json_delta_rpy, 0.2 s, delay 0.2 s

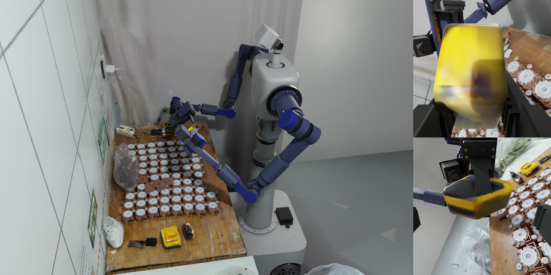R 439 -36 233, -15 99 -4, 74 9 -67, 80. L 431 17 226, -7 -96 -29, -66 26 -70, 23. Camera 515 1619 1291, -9 -82 -56, -99 11 0

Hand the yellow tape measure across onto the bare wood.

{"right": {"position": {"x": 1.6, "y": -9.7, "z": 11.9}}, "left": {"grip": 0.00}}
